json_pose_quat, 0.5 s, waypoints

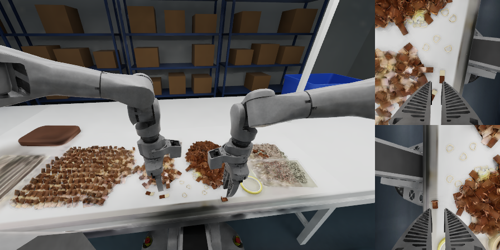R 146 -131 50, 1 3 -100, 99 13 2, 30. L 165 137 57, 2 -2 -100, -97 -26 -2, 23. Base. Camera -237 26 577, 86 0 -51, 0 -100 0
{"right": {"position": [0.146, -0.131, 0.050], "rotation": [0.004, -0.660, -0.751, -0.014], "gripper": 0.030}, "left": {"position": [0.165, 0.137, 0.057], "rotation": [0.002, 0.794, -0.608, 0.017], "gripper": 0.023}, "base": [0.000, 0.000, 0.000]}

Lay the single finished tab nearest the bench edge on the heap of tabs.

{"right": {"position": [0.148, -0.128, 0.044], "rotation": [0.002, -0.640, -0.768, 0.002]}, "left": {"position": [0.165, 0.136, 0.049], "rotation": [0.000, 0.783, -0.622, -0.002]}}
